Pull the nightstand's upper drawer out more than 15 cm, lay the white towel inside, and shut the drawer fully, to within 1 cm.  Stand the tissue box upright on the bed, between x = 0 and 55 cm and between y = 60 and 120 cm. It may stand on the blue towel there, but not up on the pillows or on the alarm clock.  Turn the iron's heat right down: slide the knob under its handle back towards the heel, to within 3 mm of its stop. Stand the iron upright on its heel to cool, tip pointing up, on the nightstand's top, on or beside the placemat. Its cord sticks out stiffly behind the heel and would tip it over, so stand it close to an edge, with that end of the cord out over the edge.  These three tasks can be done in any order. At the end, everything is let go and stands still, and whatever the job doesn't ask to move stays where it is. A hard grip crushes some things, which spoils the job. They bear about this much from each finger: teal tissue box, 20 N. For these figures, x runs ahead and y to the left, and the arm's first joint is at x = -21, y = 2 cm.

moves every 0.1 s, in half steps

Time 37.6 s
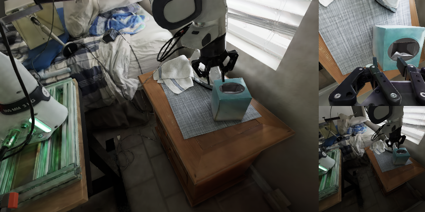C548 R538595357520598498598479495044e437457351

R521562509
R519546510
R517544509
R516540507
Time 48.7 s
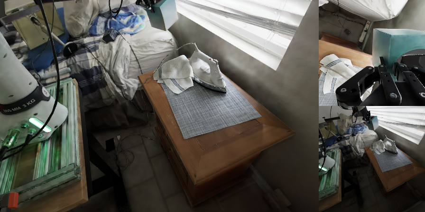C548 R484564468529590532562457566018e408447369

R478532579494482501500
R473536586494480501500
R479530574495482503500
R479532576495482503500
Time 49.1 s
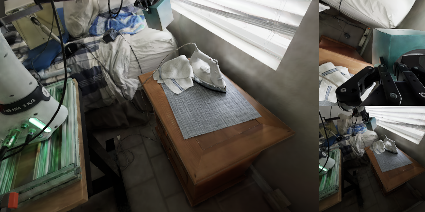C548 R479567477527591532558458570018e408450375

R478534579495482503500
R474536588495480503500
R478532575497482502500
R477534577497482502500
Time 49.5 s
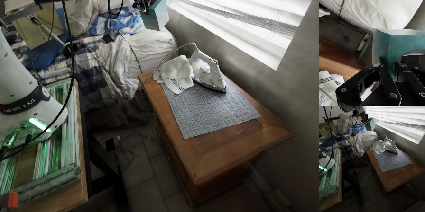C548 R474571488524591533553459575018e410455381

R476534580495480503500
R470536590495480503500
R479530576495482503500
R476534580495482503500
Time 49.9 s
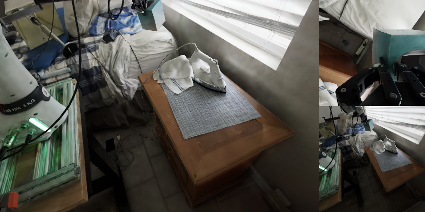C548 R470575497521592533548461578018e410459386

R475536583495482503500
R470538590495480503500
R479532576497482502500
R476536580497482502500
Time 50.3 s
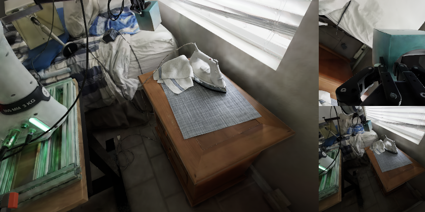C548 R464579508518593533542462582018e411466393

R475538583497482502500
R470540590495480503500
R478532575497482504500
R479538576496482505500
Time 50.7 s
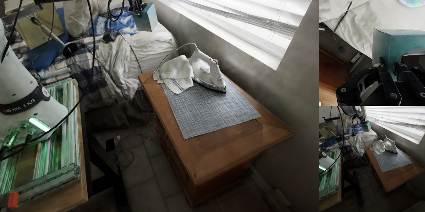C548 R459583517515593533537464586018e411473398

R480544578495482503500
R481540573495484503500
R481548573493484504500
R483552564493484504500
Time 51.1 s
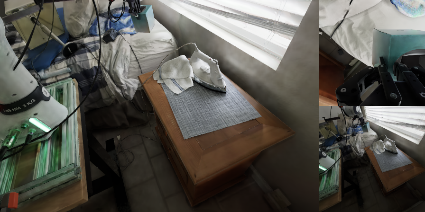C548 R455588526512594531532466589018e411482403

R493544552493486504500
R501546538493490504500
R504546528493492504500
R506542522494494506500
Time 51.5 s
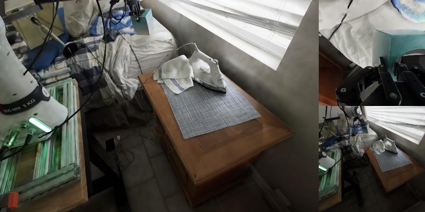C548 R453594530511595528530470590018e411490407

R505532518496494505500
R505528513496494505500
R504526511496494505500
R503526510496494505500
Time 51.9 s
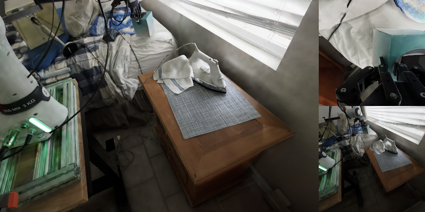C548 R454598531510596526530472591018e412494409

R502526508496494505500
R502528508494494506500
R501526506494494506500
R502520508496494505500
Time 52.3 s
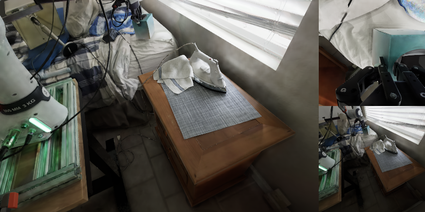C548 R454600531510597524531474592018e412498409

R502514508497494504500
R501510506499494503500
R501506506499494503500
R502506503499494503500
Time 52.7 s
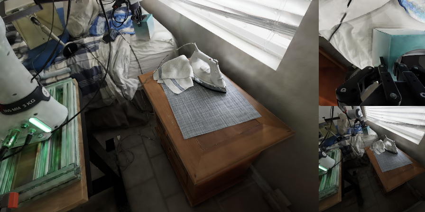C548 R453601531509597524530474592018e412499410

R502506503499494503500
R502506503500496504500
R504506503
R503504501
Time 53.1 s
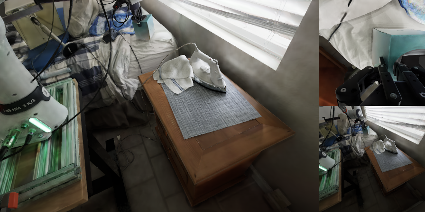C548 R454602532508597524529475592018e412500410

hold
hold
hold
hold
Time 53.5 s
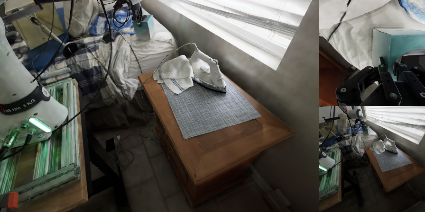C548 R454602532507597524529475592018e413501410

hold
hold
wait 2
R501498497499500498524
R501498497499500498524
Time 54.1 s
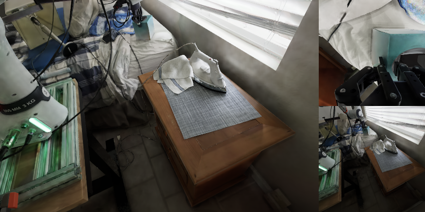C548 R454602532507597524529475592025e413501410

R501498497499500498521
R501498497499500498512
hold
hold
